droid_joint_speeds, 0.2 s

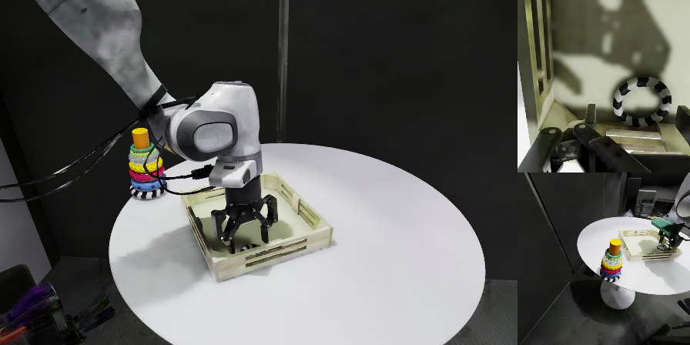R joints 25 35 -26 -120 12 149 98, 562 -46 32, -5 -16 -99, 97 -26 -1, 77. Camera 183 -484 522, 60 64 -47, 73 -68 0

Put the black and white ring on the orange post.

[0.00, 0.00, 0.00, 0.00, 0.00, 0.00, 0.00, 0.13]
